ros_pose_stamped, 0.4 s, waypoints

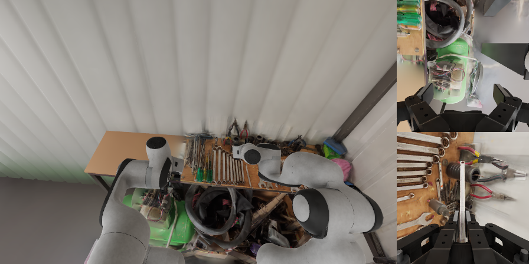R 641 -178 227, 70 -13 -71, 72 12 69, 8. L 327 249 304, 0 -1 -100, -100 -1 0, 85. Camera -63 76 1146, 66 5 -75, 8 -100 1
right_pose: {position: {x: 0.6408, y: -0.1784, z: 0.2270}, orientation: {x: 0.630, y: 0.675, z: 0.205, w: 0.324}}
right_gripper: {position: 0.0081}
left_pose: {position: {x: 0.3270, y: 0.2492, z: 0.3038}, orientation: {x: 0.712, y: -0.703, z: 0.002, w: 0.003}}
left_gripper: {position: 0.0850}

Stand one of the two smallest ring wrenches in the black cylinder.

right_pose: {position: {x: 0.6874, y: -0.1552, z: 0.2477}, orientation: {x: 0.443, y: 0.808, z: 0.079, w: 0.379}}
right_gripper: {position: 0.0000}
